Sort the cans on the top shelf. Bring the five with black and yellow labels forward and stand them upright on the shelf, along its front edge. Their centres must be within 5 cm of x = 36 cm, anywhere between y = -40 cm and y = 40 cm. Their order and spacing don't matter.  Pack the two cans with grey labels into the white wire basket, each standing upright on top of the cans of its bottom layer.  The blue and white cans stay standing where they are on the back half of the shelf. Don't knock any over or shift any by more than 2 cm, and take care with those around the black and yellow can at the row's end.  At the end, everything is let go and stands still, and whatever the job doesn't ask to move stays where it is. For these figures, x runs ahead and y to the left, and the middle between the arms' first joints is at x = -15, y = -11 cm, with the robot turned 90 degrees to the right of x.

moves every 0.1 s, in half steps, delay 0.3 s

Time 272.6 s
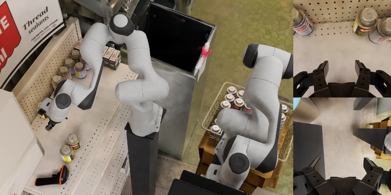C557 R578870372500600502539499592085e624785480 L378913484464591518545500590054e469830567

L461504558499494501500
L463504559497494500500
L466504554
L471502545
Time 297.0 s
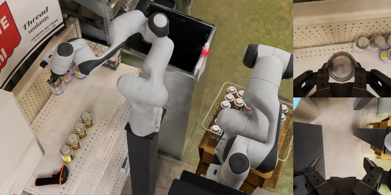C557 R578870372500600502539499592085e624785480 L385880529465592519548500588041e514834571

L569472519501506501490
L564476516500506500490e578498462
L552478510e568488461
L541480510501502499490
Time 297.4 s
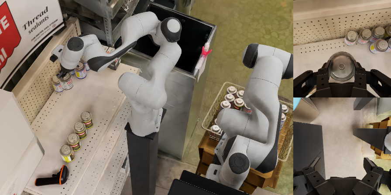C557 R578870372500600502539499592085e624785480 L398875533465591521553500585041e528837567

L524488504
L517490500500502500490
L518490502e527490476
L523488506e536484468
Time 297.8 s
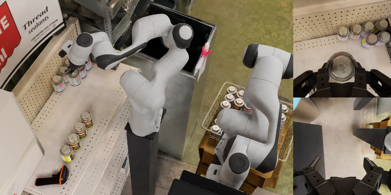C557 R578870372500600502539499592085e624785480 L407872535466592522555500584041e539837561

L523490506
L517492503503502500490
L513492499
L514492500e519488479
